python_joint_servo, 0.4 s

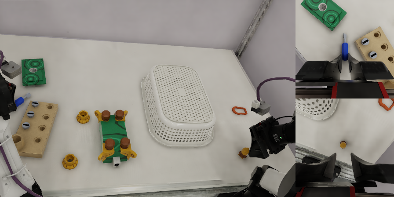R joints -40 51 33 -57 -27 -61, 148 -363 72, 46 20 -87, 42 -91 2, 53. L joints 31 107 60 -20 46 60, 374 411 19, 60 -48 -64, -62 -78 1, 21. Camera -249 190 731, 66 -24 -71, -15 -97 19
right.servo_j([-0.706, 0.898, 0.577, -0.990, -0.475, -1.069])
right.gripper.move(0.053)
left.servo_j([0.540, 1.876, 1.047, -0.342, 0.800, 1.043])
left.gripper.move(0.021)

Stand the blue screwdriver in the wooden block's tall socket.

left.servo_j([0.469, 1.684, 1.298, -0.977, 0.540, 1.143])
left.gripper.move(0.000)
